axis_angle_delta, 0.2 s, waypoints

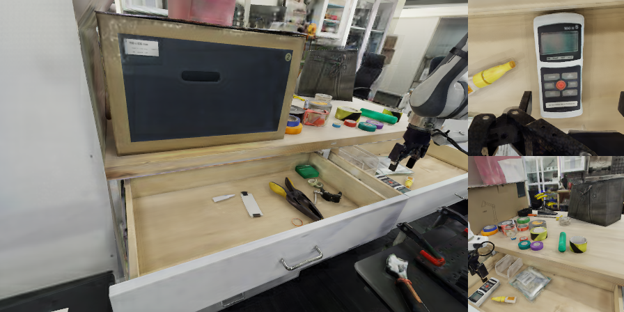R 385 -167 -54, 0 0 -100, 8 100 0, 85. Camera 33 705 311, 78 -42 -47, -43 -90 10

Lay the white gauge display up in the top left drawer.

position: 0.9 -0.6 -0.6; rotation: -0.04 0.04 1.00 3.4
